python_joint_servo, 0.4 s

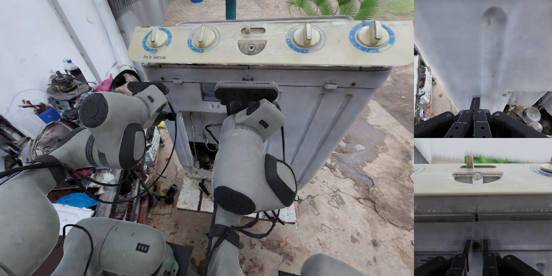R joints -23 -73 59 -158 12 187 42, 426 2 713, 100 0 0, 0 -100 0, 18. L joints 2 -56 -1 -168 -3 159 2, 429 289 559, 73 0 -68, 0 -100 0, 0. Camera -33 -13 1003, 63 22 -75, 22 -97 -9
right.servo_j([-0.394, -1.266, 1.032, -2.757, 0.212, 3.261, 0.731])
right.gripper.move(0.018)
left.servo_j([0.041, -0.983, -0.025, -2.937, -0.047, 2.767, 0.027])
left.gripper.move(0.000)

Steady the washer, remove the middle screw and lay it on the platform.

right.servo_j([-0.413, -1.252, 1.044, -2.751, 0.212, 3.282, 0.736])
